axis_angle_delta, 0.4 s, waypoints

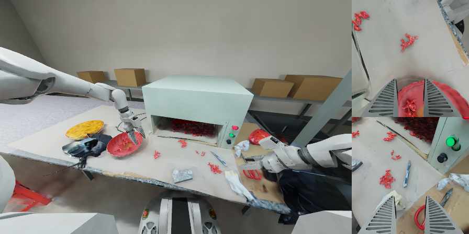R 225 -359 98, 46 33 -82, 58 -82 0, 72. L 413 280 97, 0 -21 -98, -83 55 -12, 65. Base. Camera -119 25 594, 87 0 -50, 0 -100 0

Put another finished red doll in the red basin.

right position: 0.0 0.0 0.0; gripper: 7.2
left position: -1.5 -6.8 -0.4; rotation: 0.20 -0.10 -0.98 35.3; gripper: 6.4
base: 0.0 0.0 0.0
